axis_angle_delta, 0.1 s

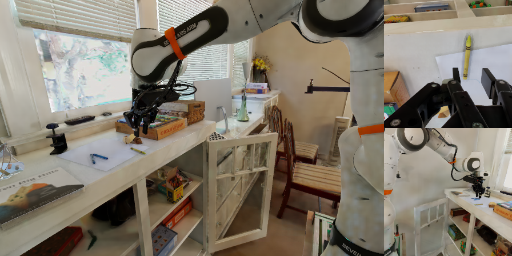R 668 95 84, 24 -1 -97, 5 100 1, 34. Camera 125 526 294, 56 -78 -29, -82 -57 -2

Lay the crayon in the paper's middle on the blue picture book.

position: 0.8 0.4 -2.2; rotation: -0.80 0.58 -0.13 0.1; gripper: 2.2
